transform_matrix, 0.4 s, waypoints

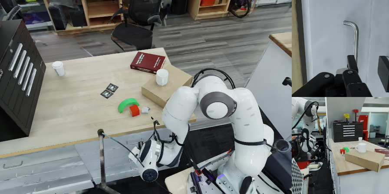R 344 396 -55, 73 -14 -67, -66 13 -74, 28. Camera -189 577 1057, 61 -25 -75, -38 -93 0
matrix: -0.193 -0.659 0.727 0.344 -0.981 0.131 -0.141 0.396 -0.002 -0.740 -0.672 -0.055; gripper: 0.028

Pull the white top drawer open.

matrix: -0.170 -0.633 0.756 0.365 -0.985 0.108 -0.132 0.404 0.001 -0.767 -0.642 -0.069
